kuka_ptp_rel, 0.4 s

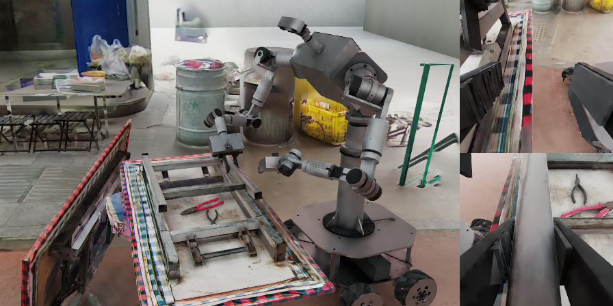R joints 160 -74 -86 -82 57 84 -63, 353 -56 685, 4 77 -63, 100 -8 -3, 31. L joints 22 49 -37 -100 104 -32 -131, 226 52 701, -5 -85 -53, -99 11 -7, 72. Camera 1001 1674 1430, -32 -88 -34, -94 35 0

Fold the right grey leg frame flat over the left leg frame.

R: PTP_REL {A1 0.92, A2 -0.26, A3 -2.09, A4 1.30, A5 -3.54, A6 -0.03, A7 1.06}
R: GRIP(0.0)
